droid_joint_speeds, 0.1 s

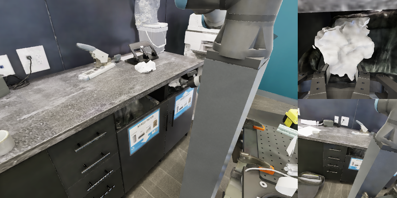R joints -258 14 77 -195 -32 -68, 453 -449 -139, 86 6 -52, 2 -100 -7, 39. Camera -123 526 422, 57 -63 -52, -74 -67 0

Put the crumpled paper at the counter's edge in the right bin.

[0.10, 0.28, -0.51, -0.10, 0.20, 0.29, 1.00]
